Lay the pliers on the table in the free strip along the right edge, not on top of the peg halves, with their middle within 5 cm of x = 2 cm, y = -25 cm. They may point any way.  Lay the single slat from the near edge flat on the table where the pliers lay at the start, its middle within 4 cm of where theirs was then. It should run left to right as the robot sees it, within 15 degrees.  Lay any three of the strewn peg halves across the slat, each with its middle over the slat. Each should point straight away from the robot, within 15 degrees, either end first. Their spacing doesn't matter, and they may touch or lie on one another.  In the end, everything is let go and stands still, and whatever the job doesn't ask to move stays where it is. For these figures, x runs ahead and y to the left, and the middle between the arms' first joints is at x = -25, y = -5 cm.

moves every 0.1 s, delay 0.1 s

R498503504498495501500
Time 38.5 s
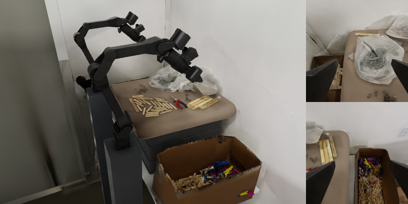C529 R550590469572563530536503407085 L489586612572562531539501408086

R495506509496489501500
R490513519491477502500
R486518526488467503500
R484521531486461505500
R483522532486460505500
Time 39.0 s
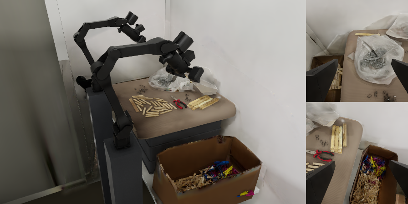C529 R546596477555571544566495425085 L489586612572562531539501408086

R482522531485459504500
R483522530485459504500
R483521530486459504500
R482522531486459505500
R483521529486461504500
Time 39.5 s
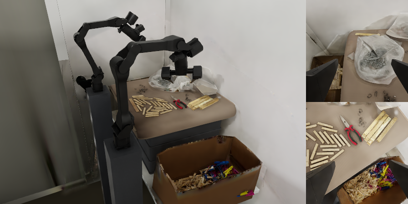C529 R539606493511586550599493490085 L489586612572562531539501408086

R485519528487462504500
R489514520490472503500
R493509513493482502500
R498504505497493500500
R499501502
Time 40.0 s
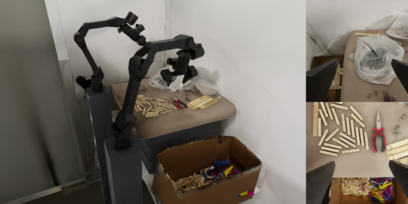C529 R533613504484593533592502539085 L489586612572562531539501408086

hold
hold
hold
hold
R502505508500500500460
R503510516500500500460
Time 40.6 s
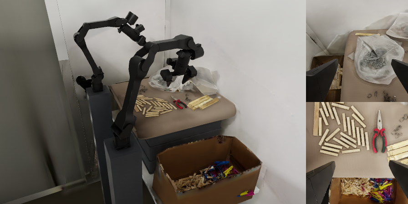C529 R533614505484593533592502540078 L489586612572562531539501408086

R505522535500500500461
R506531549499500500483
R507538557
R507541558
R507543555
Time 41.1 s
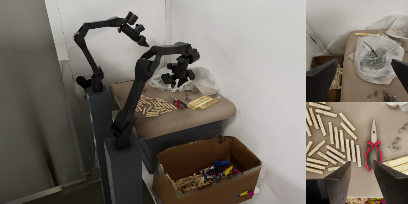C529 R536628525484594532592502540034 L489586612572562531539501408086

R507545551499500500500
R506541539
R504538528
R503527515
R502518507
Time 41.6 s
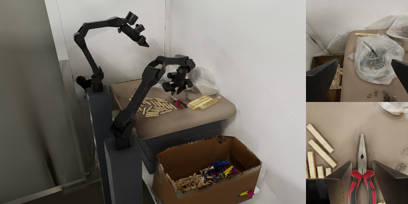C529 R538649545484594530592503540033 L489586612572562531539501408086

R500508502
R500503501
hold
hold
hold
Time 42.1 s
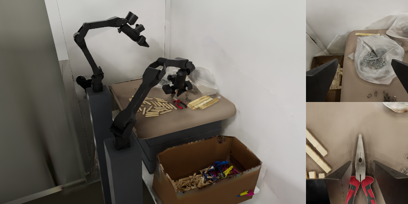C529 R538652546484594531592502540033 L489586612572562531539501408086

hold
R501502497
R501503494
R501505496
R500506499
R500506500
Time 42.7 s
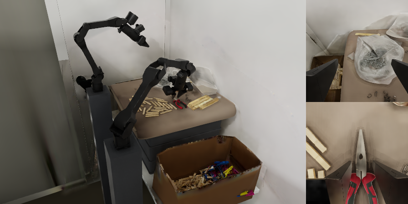C529 R539654544484594530592503539033 L489586612572562531539501408086

R500507500
R500505500
R500504500
R500502500
hold
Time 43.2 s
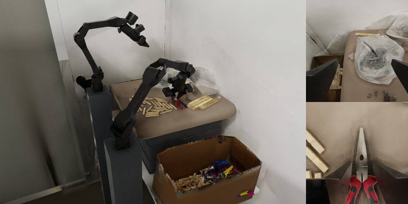C529 R538656544484594530592503539033 L489586612572562531539501408086

hold
hold
R500500500500500500467
R500500500500500500467
R500500500500500500483
R500500500500500500486
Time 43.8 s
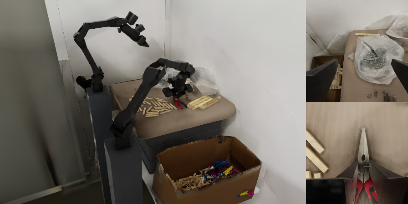C529 R538656544484594530592503539015 L489586612572562531539501408086

R500500500500500500486
R500500500499500500486
R499492497500503500490
R497483494500506500490
R493476474500523500490
R490473458501538501490
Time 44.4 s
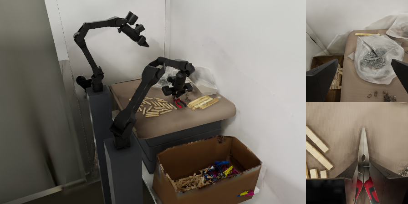C529 R537652541487594531594502533015 L489586612572562531539501408086

R488482447502547501490
R488489446502548501490
R488495445501549501490
R488500444501549502490
R487505445502548501490
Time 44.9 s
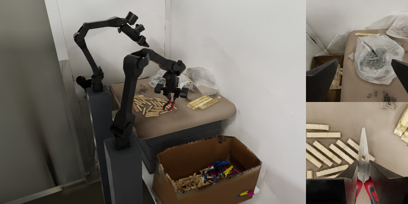C529 R530645514514594530589501455015 L489586612572562531539501408086

R488510446502548501490
R490516456501540501490
R493520465501532501490
R496518481500518500490
R499514492500508500490
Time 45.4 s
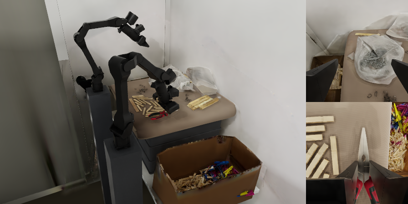C529 R524651492531594514540501408015 L489586612572562531539501408086

R500507499
R501503499
hold
hold
R500502501
R500504501
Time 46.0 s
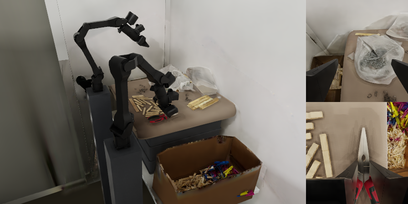C529 R524654490532594513537501407015 L489586612572562531539501408086

R500504501501500500520
R500503500500500500520
R500502500500500500519
hold
hold
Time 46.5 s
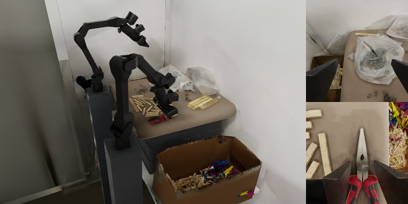C529 R524655491532594514537501407035 L489586612572562531539501408086

hold
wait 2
R497491502500498500500
R494481504499496500500
R476474520498480500500
R458472533497466500500
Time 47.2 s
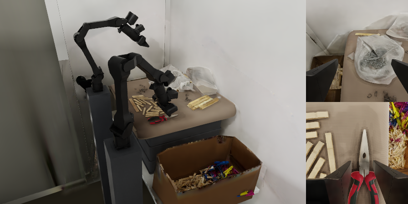C529 R522651492531594514542500409034 L489586612572562531539501408086

R445478544496456501493
R442487546495453501493
R440495548495451501500
R439500549495450501500
R441505547496452501500
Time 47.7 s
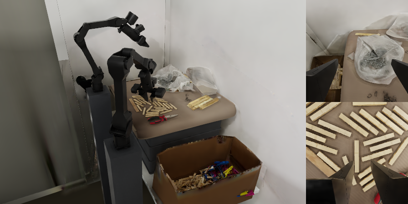C529 R496644515511596525594498465027 L489586612572562531539501408086

R443510546496454500500
R454515538497463500500
R464518530497470500500
R480517517498483500500
R491514508499493500500
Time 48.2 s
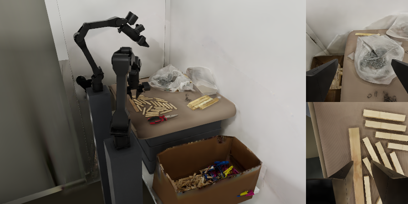C529 R474651534493598520595500531027 L489586612572562531539501408086

R498508502
R500503501
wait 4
R499500501
R497501503
R497501504
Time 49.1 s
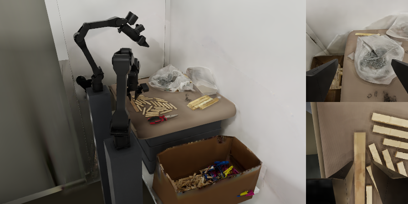C529 R472654536493598519594501534027 L489586612572562531539501408086

R497501503
R496501503
R497501502500499500500
R499502502
R501503501
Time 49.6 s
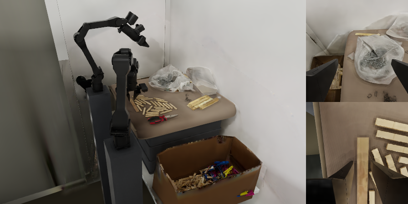C529 R471654537492598519594501535027 L489586612572562531539501408086

R500504501
R499504500
R499505499
R500504500
R500504500
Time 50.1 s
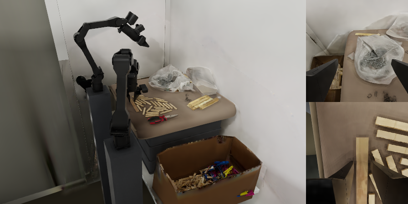C529 R471656537492598519594501535027 L489586612572562531539501408086

R500504500
R500500500
R500500500
R500500500
R500499499
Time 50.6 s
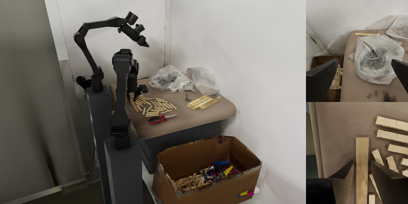C529 R471657537492598519594501535027 L489586612572562531539501408086

hold
R500500499500500500473
R500500500501500500473
R500500500500500500485
R500500500500500500486
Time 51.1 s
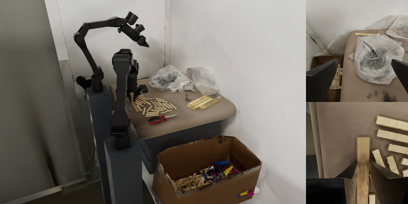C529 R471657537492598519594501535015 L489586612572562531539501408086

R500500500500500500486
hold
R500495500
R499491499
R505485500
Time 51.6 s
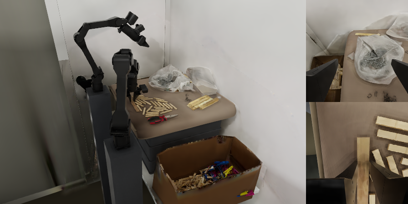C529 R471656537492598519594501535015 L489586612572562531539501408086

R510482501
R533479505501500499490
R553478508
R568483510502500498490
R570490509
